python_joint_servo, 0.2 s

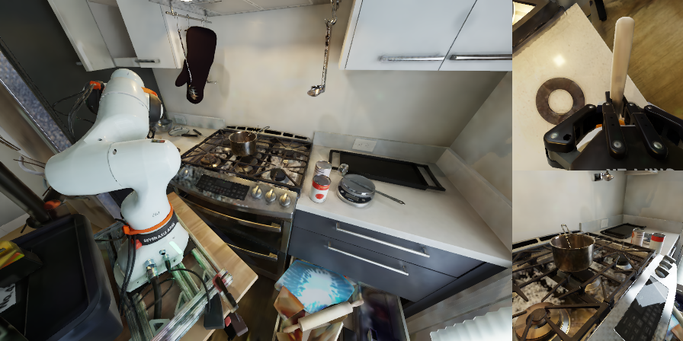R joints 63 62 25 -48 -23 93 8, 196 694 99, -6 -26 -96, -96 29 -2, 15. Camera -13 -456 570, 58 56 -59, 68 -73 -2
arm.servo_j([1.097, 1.088, 0.435, -0.838, -0.398, 1.619, 0.143])
arm.gripper.move(0.015)

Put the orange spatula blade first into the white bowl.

arm.servo_j([1.095, 1.082, 0.436, -0.846, -0.398, 1.620, 0.145])
arm.gripper.move(0.000)
